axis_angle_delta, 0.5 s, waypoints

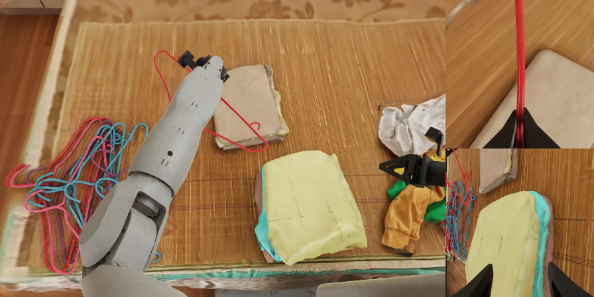R 388 -198 187, 42 64 -64, 2 -71 -70, 50. L 710 234 116, 45 0 -89, 62 -72 31, 5. Base. Head 0 65. Camera 137 257 914, 41 -6 -91, -8 -100 3

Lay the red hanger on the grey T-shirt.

right gripper: 5.0
left position: 3.6 -12.0 -2.6; rotation: -0.97 0.13 0.20 4.0; gripper: 0.0
head: 0.0 0.1
